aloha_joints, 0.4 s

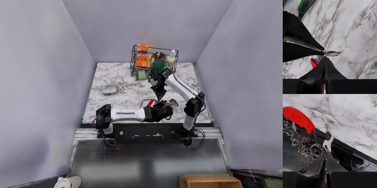R joints 41 106 107 -89 -6 8, 222 -85 192, -6 11 -99, 53 -84 -12, 3. L joints -82 95 74 -18 -47 4, 184 -89 200, 80 -42 -43, -60 -60 -52, 1. Camera -162 59 956, 49 -1 -87, -1 -100 1
[-1.437, 1.659, 1.285, -0.321, -0.827, 0.063, 0.02, 0.708, 1.848, 1.869, -1.555, -0.106, 0.145, 0.04]

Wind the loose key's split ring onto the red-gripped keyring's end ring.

[-1.437, 1.656, 1.281, -0.323, -0.801, 0.058, 0.00, 0.705, 1.807, 1.820, -1.525, -0.107, 0.142, 0.00]
